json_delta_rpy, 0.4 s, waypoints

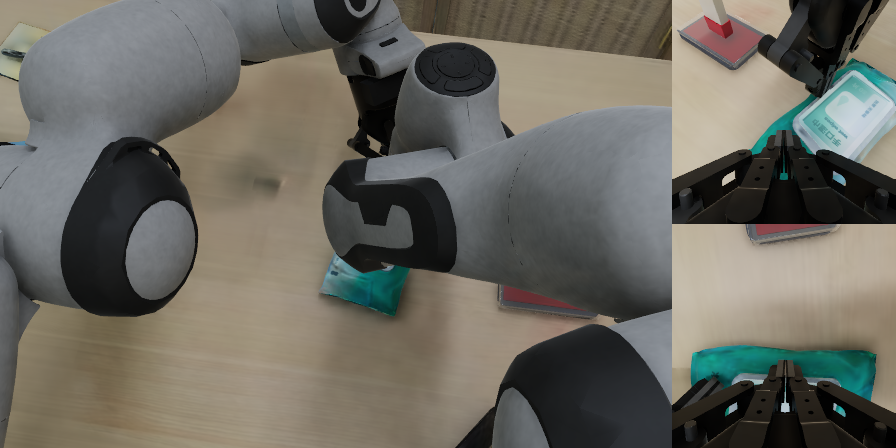R 528 -63 58, 1 2 -100, -99 11 -1, 1. L 606 -49 55, -52 -39 -76, -61 79 1, 1. Camera 115 -35 893, 44 7 -90, 16 -99 0

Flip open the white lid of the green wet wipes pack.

{"right": {"position": {"x": -0.7, "y": 9.7, "z": 33.3}, "rotation": {"roll": 12.1, "pitch": -0.8, "yaw": -0.1}, "grip": 0.01}, "left": {"position": {"x": 5.9, "y": 7.4, "z": -29.5}, "rotation": {"roll": -0.2, "pitch": -1.3, "yaw": -1.0}, "grip": 0.00}}
